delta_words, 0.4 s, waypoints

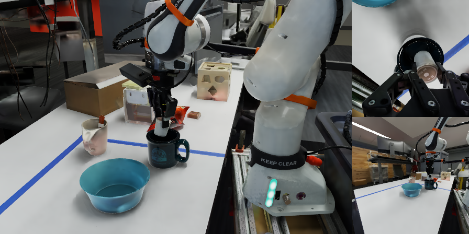R -43 414 911, -1 100 1, -52 -1 85, 39. Camera 551, 0 40 92, 100 0 0

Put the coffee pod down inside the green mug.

R right 2 down 38 near 2 tipaway 0 close 13
